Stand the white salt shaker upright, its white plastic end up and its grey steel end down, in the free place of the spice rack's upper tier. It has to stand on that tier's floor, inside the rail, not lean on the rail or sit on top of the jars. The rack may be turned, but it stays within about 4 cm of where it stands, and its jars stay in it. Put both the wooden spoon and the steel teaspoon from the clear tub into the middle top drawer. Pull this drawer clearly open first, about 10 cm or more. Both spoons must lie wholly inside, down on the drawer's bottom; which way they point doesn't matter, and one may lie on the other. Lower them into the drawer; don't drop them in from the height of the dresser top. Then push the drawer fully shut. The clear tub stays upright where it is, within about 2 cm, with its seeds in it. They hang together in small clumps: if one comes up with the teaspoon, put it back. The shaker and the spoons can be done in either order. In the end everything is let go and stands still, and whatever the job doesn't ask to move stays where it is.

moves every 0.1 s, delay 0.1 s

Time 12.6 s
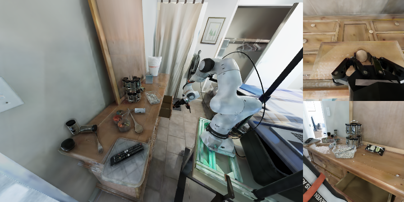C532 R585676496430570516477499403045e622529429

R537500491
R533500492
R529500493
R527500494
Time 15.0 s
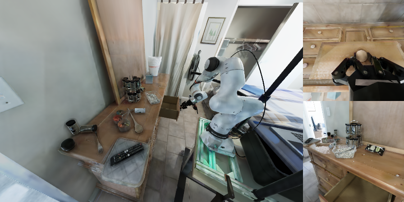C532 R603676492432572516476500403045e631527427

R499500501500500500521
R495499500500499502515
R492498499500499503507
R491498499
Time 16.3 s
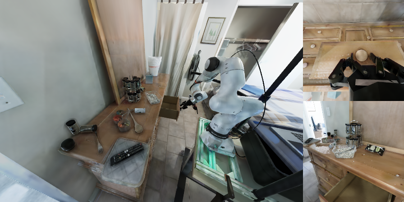C532 R604675492432572517476500403067e631524425

R509423483493505495500
R495412479490506493500
R491432479492505494500
R488434477492505493500
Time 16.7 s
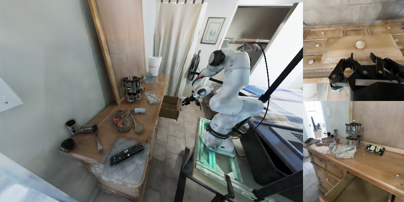C532 R605654492435574516472496404067e629512415

R488437472491507491500
R487434469489508489500
R479433464489509488500
R472433459490510488500
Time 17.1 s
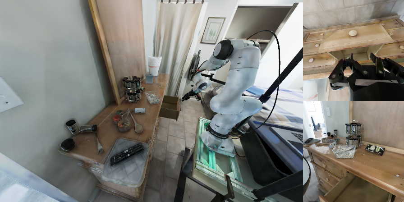C532 R599637486440579511467488406067e624499400

R470445457491509489495
R472457457493508490495
R476467459494508491500
R486479470496507493500
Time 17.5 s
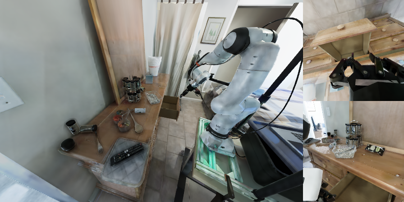C532 R588623475447584507460483410062e621490383

R486483472497506493500
R483485472497506493500
R478485469496507492500
R482486476498506493500
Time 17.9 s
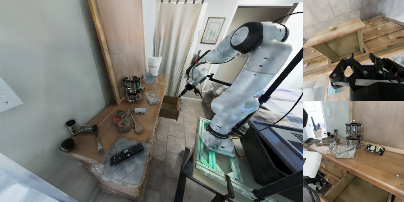C532 R582620467450586505456479412062e620488374

R480486475499506493495
R479486474499506493495
R476486470498506492500
R482488477499505493500
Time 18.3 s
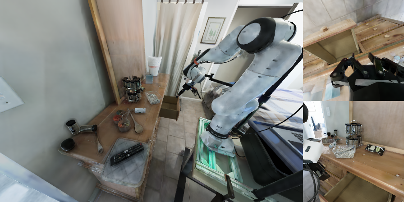C532 R572617458454589502452477415057e620486366

R481487477499505493500
R480487476499506494500
R476487473499507493500
R482488478500505494500
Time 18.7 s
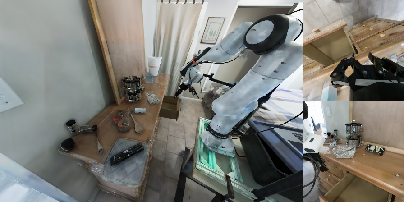C532 R564615450458591499448475418057e619486360

R481488477500505494495
R480487477499506494495
R475487473499507493495
R481488479499505494500
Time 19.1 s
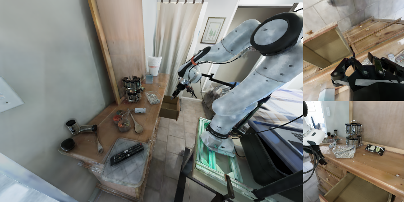C532 R556613442461592497444474421051e619486354

R479487477499505495500
R478487475498505495500
R474486471497506494500
R480488477499505495500
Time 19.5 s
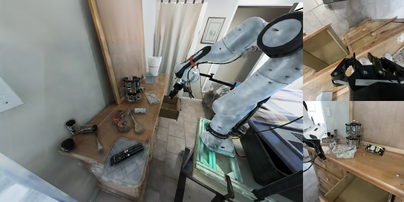C532 R548611434465593495441473424051e618486350

R478487477499505495495
R477486476498505495495
R473485473497506494500
R477486480498505495500
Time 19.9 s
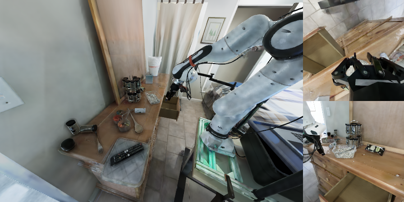C532 R540609425468594492437473427046e618487346

R475485479499505495500
R473485478498505495500
R469485474497505494500
R475486481498504495500
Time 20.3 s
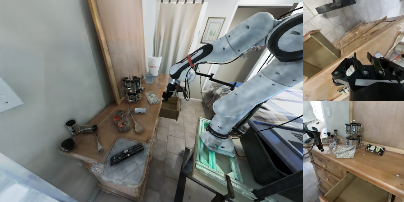C532 R532607417471595490434472430046e617487344

R474487480499505495495
R472488479498505495495
R468488475497506494500
R473489481498505495500
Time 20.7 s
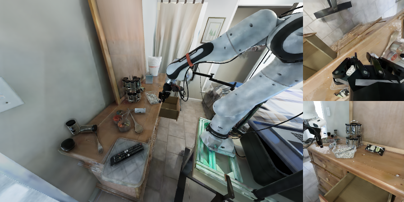C532 R524604409474596487431473433041e616487342

R470491480498505496500
R468493479497505495500
R463494476496505495500
R469495482497504496500
